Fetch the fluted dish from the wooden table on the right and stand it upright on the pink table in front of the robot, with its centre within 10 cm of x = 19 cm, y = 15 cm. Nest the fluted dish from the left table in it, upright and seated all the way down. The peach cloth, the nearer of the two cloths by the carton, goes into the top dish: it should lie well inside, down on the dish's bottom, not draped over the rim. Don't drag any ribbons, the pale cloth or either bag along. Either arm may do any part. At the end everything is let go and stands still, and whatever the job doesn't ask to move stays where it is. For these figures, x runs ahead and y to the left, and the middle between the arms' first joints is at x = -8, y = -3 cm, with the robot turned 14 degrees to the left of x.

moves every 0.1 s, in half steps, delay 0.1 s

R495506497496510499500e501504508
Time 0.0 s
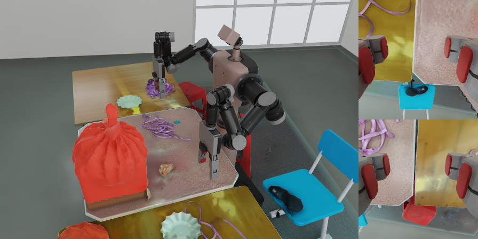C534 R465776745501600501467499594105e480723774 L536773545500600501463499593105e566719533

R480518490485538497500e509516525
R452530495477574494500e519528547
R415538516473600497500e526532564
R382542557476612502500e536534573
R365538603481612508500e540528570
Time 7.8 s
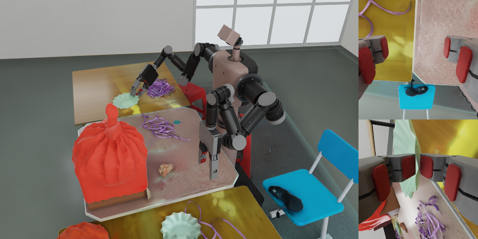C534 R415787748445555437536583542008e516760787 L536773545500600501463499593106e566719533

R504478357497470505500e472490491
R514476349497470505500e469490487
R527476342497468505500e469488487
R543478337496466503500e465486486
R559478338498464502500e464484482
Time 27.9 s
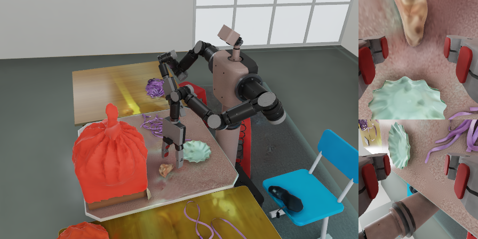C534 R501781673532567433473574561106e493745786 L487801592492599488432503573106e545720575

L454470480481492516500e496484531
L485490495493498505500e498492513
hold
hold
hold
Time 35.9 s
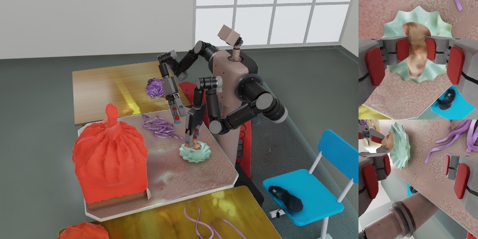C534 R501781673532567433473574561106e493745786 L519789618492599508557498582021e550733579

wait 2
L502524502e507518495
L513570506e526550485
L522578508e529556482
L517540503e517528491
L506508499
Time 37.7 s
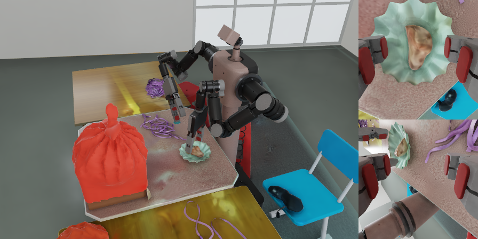C534 R501781673532567433473574561106e493745786 L522794619492599507557498582106e551736579

L507476497
L506480499
L506482499e491478483
L507478497e488472478
L503484493
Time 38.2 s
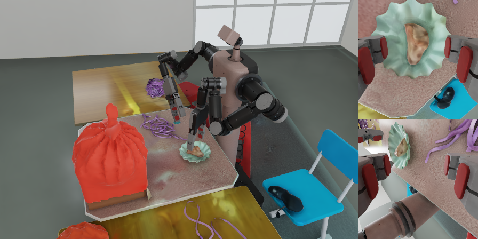C534 R501781673532567433473574561106e493745786 L524789619492599508557498582106e549733579

L506484497
L507476497
L504482499e492474481
L504484499e491470475
L506478491
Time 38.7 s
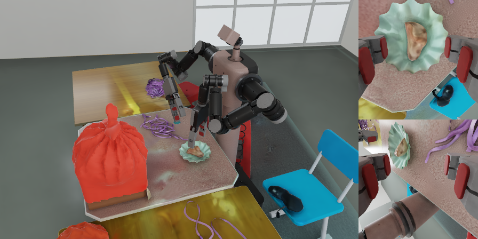C534 R501781673532567433473574561106e493745786 L526784618492599508557498582106e548728577

L505482495
L500494500
Le498492490
Le498492490
hold
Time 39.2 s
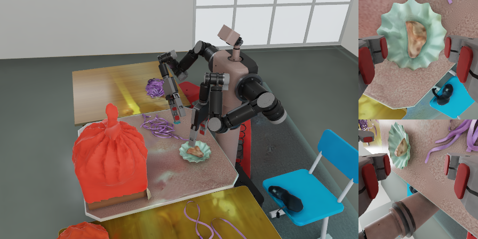C534 R501781673532567433473574561106e493745786 L527781617492599508557498582106e547725575

hold
hold
hold
hold
hold
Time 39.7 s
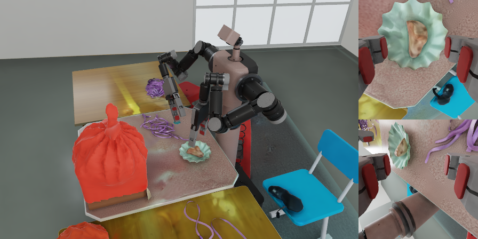C534 R501781673532567433473574561106e493745786 L527781617492599507557498582106e547725574

hold
hold
hold
hold
hold
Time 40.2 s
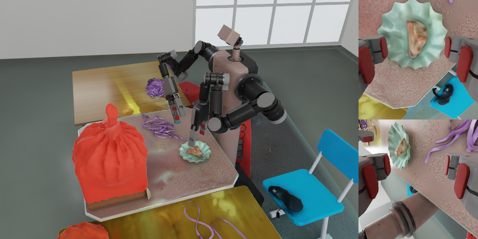C534 R501781673532567433473574561106e493745786 L527781617492599508557498582106e547725574

hold
hold
hold
hold
hold
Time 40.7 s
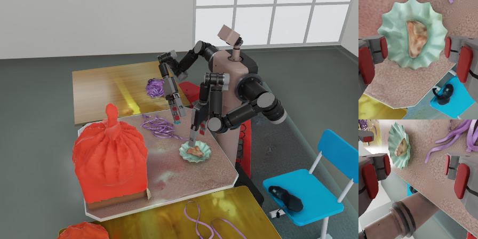C534 R501781673532567433473574561106e493745786 L527781617492599508557498582106e547725574

done
